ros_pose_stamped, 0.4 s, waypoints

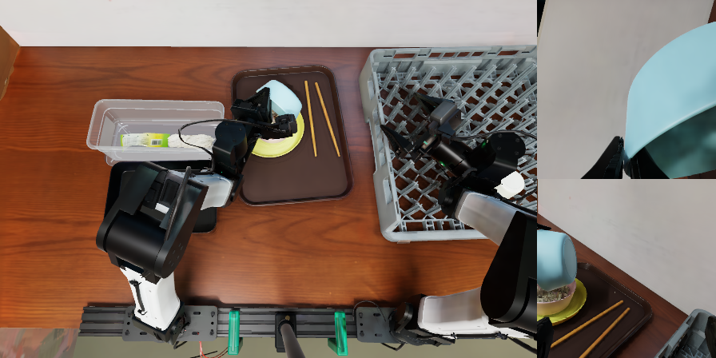R 412 -235 211, 74 67 -4, 66 -71 23, 90. L 488 46 169, 93 -38 -2, -13 -26 -96, 4. Camera 64 36 792, 33 1 -94, 1 -100 0
right_pose: {position: {x: 0.4120, y: -0.2351, z: 0.2108}, orientation: {x: -0.639, y: -0.336, z: -0.670, w: 0.173}}
right_gripper: {position: 0.0897}
left_pose: {position: {x: 0.4877, y: 0.0458, z: 0.1690}, orientation: {x: -0.480, y: 0.529, z: -0.632, w: 0.302}}
left_gripper: {position: 0.0043}

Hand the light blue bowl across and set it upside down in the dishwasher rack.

right_pose: {position: {x: 0.3919, y: -0.1773, z: 0.1963}, orientation: {x: -0.619, y: -0.391, z: -0.644, w: 0.221}}
right_gripper: {position: 0.0904}
left_pose: {position: {x: 0.4569, y: 0.0370, z: 0.2049}, orientation: {x: -0.497, y: 0.540, z: -0.641, w: 0.226}}
left_gripper: {position: 0.0000}
